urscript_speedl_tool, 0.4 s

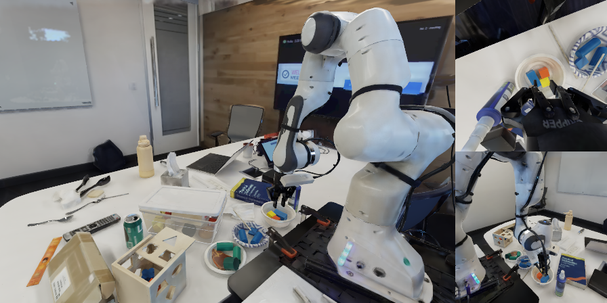R 248 538 845, -1 100 0, -94 -1 -33, 38. Camera 633, 1 33 94, 100 -4 0

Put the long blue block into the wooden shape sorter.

speedl(in_tool([-0.014, -0.019, -0.001, -0.03, 0.02, 0.75]), a=5)
rq_move(45)
